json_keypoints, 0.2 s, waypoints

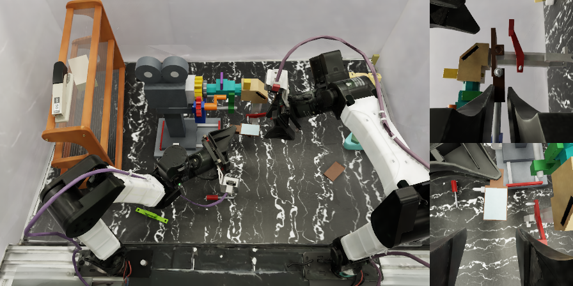R 298 -107 246, 13 83 -54, 99 -13 4, 58. L 301 -18 193, 47 -88 5, 4 -4 -100, 13. Camera -172 -4 921, 52 4 -85, 2 -100 -4
{"right": {"points": [282.7, -206.6, 310.0, 259.3, -101.4, 244.2, 337.1, -111.6, 247.1]}, "left": {"points": [244.8, 87.8, 187.2, 302.1, -18.4, 176.9, 300.8, -17.2, 209.5]}}

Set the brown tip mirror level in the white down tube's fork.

{"right": {"points": [282.6, -206.8, 308.6, 260.1, -101.8, 242.1, 338.2, -113.0, 244.8]}, "left": {"points": [243.8, 93.5, 198.4, 300.8, -12.5, 194.9, 299.9, -11.8, 214.8]}}
